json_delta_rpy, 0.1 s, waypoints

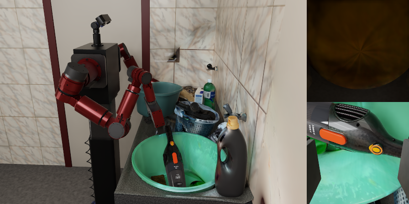R 402 -400 258, 19 24 -95, -36 92 16, 49. L 521 558 -86, 25 19 -95, -56 83 2, 60. Camera 490 -1494 791, -10 93 -34, 99 10 0

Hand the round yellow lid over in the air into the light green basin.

{"right": {"position": {"x": 0.2, "y": -0.4, "z": 0.0}, "rotation": {"roll": -0.5, "pitch": -0.4, "yaw": 0.1}}, "left": {"position": {"x": -1.8, "y": 2.8, "z": 31.4}, "rotation": {"roll": -0.8, "pitch": 0.3, "yaw": 0.1}, "grip": 0.26}}
